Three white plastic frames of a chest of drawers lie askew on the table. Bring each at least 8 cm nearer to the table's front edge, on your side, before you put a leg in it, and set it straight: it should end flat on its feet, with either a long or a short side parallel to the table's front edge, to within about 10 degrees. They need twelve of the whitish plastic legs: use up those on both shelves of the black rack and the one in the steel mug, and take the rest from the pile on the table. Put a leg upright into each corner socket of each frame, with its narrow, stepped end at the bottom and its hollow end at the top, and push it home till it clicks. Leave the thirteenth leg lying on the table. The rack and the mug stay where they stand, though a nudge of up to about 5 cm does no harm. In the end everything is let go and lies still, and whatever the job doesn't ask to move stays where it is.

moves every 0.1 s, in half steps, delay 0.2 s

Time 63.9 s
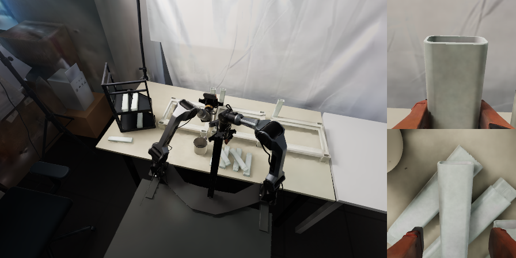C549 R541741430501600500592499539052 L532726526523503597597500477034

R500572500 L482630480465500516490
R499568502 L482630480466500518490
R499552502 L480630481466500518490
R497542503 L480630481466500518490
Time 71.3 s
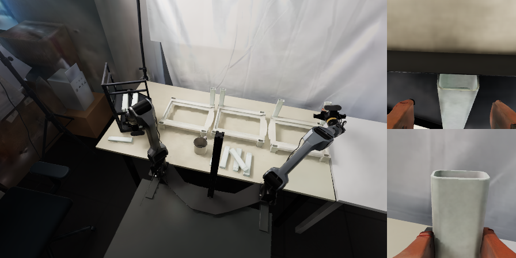C549 R707721486527523594595480478034 L409750478494583555402504483058

R488536524495502506490 L488524531502500506500
R480536524495502506490 L489516526502502506500
R478536519495502504490 L490512524502502506500
R477538513495502504490 L492504515502502506500
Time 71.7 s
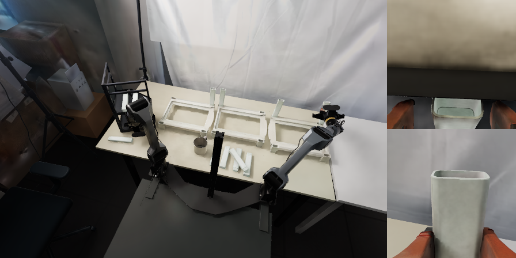C549 R706722488527523593595481477034 L409757481493584554402503482058

R477538509493502506490 L495502510
R484534501496500507490 L497502505499502504460
R488530495500500508490 L497502505499502504460
R499530484510498512490 L499500504499502504460
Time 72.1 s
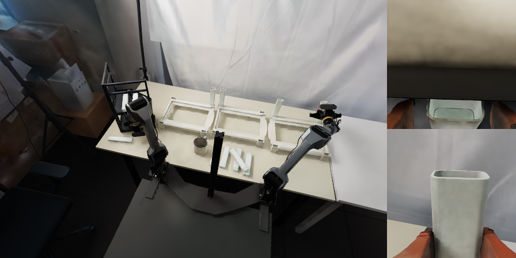C549 R704723490527523593595480477034 L408757483492583555402502482052

R509530473517498516490 L499500504499502502465
R515532466522496519490 L499500502499502502465
R524532460524498520490 L499500502499502502465
R527542455523498521490
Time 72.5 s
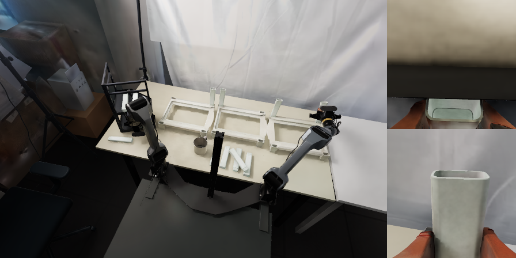C549 R703723489525516595596485477034 L408757484492583555402502482036

R529548450518500520490
R519578459504502520490 L499490498502500501490
R508614471487504520490 L499478498506500500490
R500638477474504520490 L500470500509500502490
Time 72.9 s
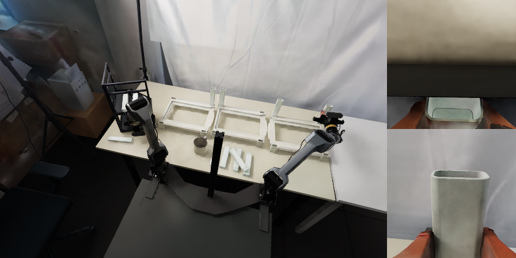C549 R707723483522504597597496478034 L408757484491583555401501483036

R494660479469504521490 L499464498511500501490
R494646481471504521490 L502472499508500500490
R493642481470504519490 L503480497506500498490
R493642481470504519490 L504484493
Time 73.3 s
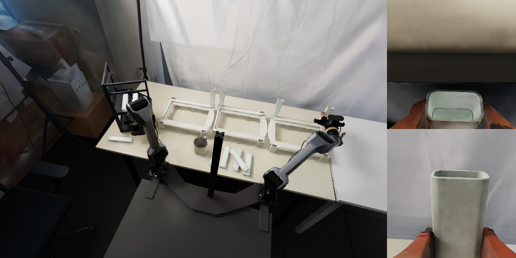C549 R707725481522502597598499478034 L407755484490581557401500483036

R493642481471504521490 L504482486
R494640481470504519490 L508478469499500498490
R494640481470504519490 L510476455497498497490
R493642481471504521490 L516474431495498497490
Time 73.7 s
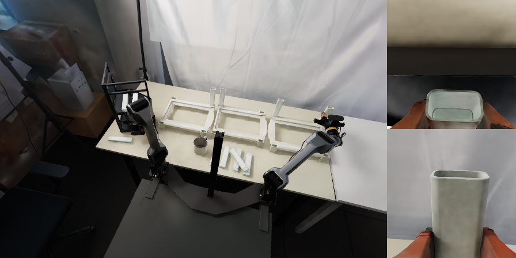C549 R707725481522502598598499478034 L407753483490581558401500483036

R493642481471504521490 L519474413494500495490
R493642481470504519490 L516472418493510506490
R493640481470504519490 L509472431490520517490
R494640481470504519490 L503468445487536533490
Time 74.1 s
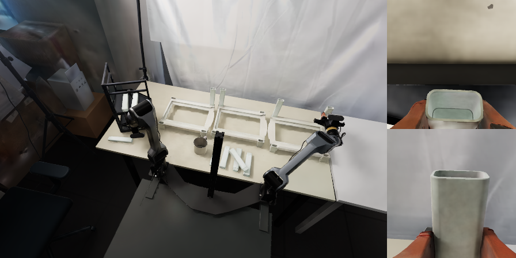C549 R707725481522502598598499478034 L409749472490583555401499483036

R495640483470504519490 L498464449483546542490
R495640483470504519490 L494462452478554548490
R493642481471504521490 L493462454475556551490
R493642481471504521490 L494462458473558551490
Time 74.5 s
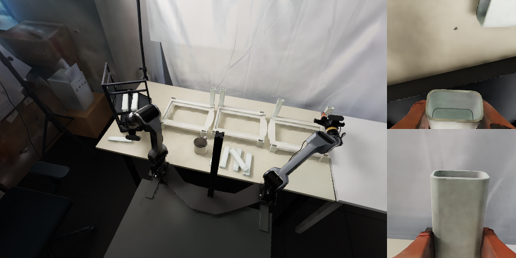C549 R707725481522502598598499478034 L408744464485585551402480504036

R493642481471504521490 L494460464471560552490
R493642481470504519490 L497460470469562553490
R493642481470504519490 L499458475469562553490
R495640483470504519490 L502458479469564551490
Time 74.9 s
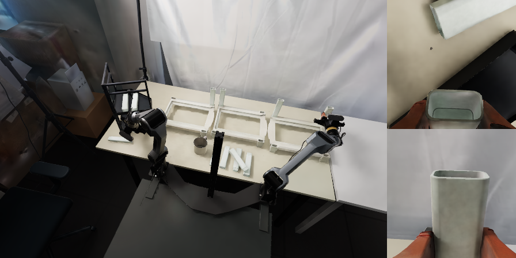C549 R707725481522502598598499478034 L408739457478587544418459539036

R495640483470504519490 L506458484468564549490
R493642481471504521490 L514458490468566547490
R493642481471504521490 L522458496470566546490
R493642481471504521490 L533454505471568544490
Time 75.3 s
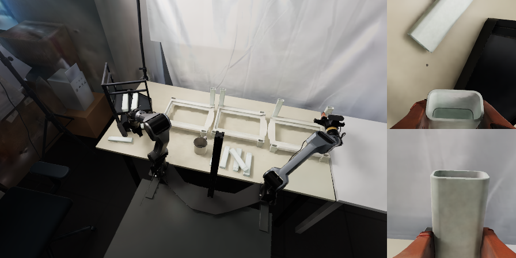C549 R707725481522502598598499478034 L409734454470587538451451572036

R493642481470504519490 L543452513472570541490
R493642483470504519490 L556450519476572540490
R495640483470504519490 L563450525478574540490
R494640481470504519490 L574448533484574538490
